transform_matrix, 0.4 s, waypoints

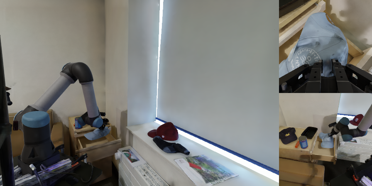R 595 90 40, 49 13 -86, 26 -97 0, 16. Camera -388 -806 554, 89 44 -12, 45 -89 2
matrix: 0.833 0.258 0.489 0.595 0.223 -0.966 0.129 0.090 0.506 0.001 -0.863 0.040; gripper: 0.016

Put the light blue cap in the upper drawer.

matrix: 0.836 0.257 0.486 0.604 0.221 -0.966 0.130 0.105 0.503 -0.001 -0.864 -0.081; gripper: 0.000
